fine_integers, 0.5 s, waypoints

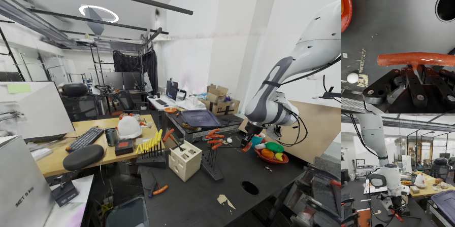R 449 -170 148, 16 0 -99, 2 100 1, 14. Camera 324 529 564, 71 -61 -35, -65 -76 1
44936,-16992,14835,253,29840,85,1364

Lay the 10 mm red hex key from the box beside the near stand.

45065,-16782,7212,195,29713,144,0
